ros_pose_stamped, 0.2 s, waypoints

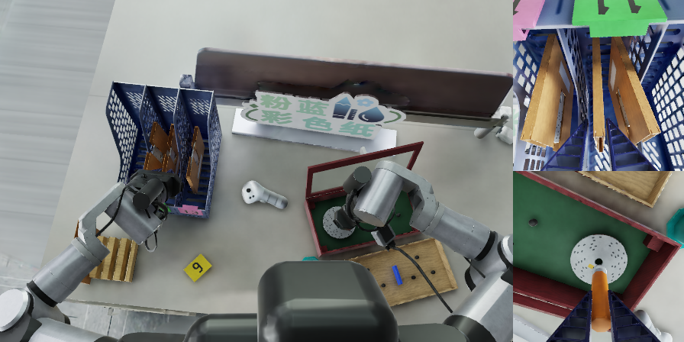R 341 -182 108, 2 1 -100, -61 80 0, 18. L 459 281 144, 54 -7 -84, 14 99 0, 21. Camera 71 49 1255, 33 0 -94, -2 -100 0
right_pose: {position: {x: 0.3406, y: -0.1825, z: 0.1082}, orientation: {x: -0.320, y: 0.947, z: 0.002, w: 0.010}}
right_gripper: {position: 0.0181}
left_pose: {position: {x: 0.4586, y: 0.2811, z: 0.1445}, orientation: {x: 0.067, y: 0.956, z: -0.018, w: 0.285}}
left_gripper: {position: 0.0214}

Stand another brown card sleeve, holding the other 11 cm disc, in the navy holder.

right_pose: {position: {x: 0.3405, y: -0.1826, z: 0.1082}, orientation: {x: -0.320, y: 0.947, z: 0.002, w: 0.010}}
right_gripper: {position: 0.0000}
left_gripper: {position: 0.0258}
